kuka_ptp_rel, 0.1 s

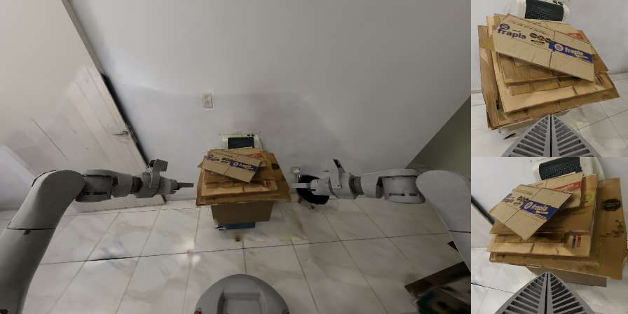R joints -61 -40 26 -125 73 -78 1, 504 -245 1013, 59 47 -66, 31 -88 -35, 0. L joints 61 40 -27 -125 -73 78 -1, 503 248 1013, 59 -46 -66, -31 -89 34, 0. Base. Camera 52 23 1504, 81 2 -58, 1 -100 -1

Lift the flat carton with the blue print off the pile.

SET_base({forward 4.6, left 2.0, turn_left -0.11})
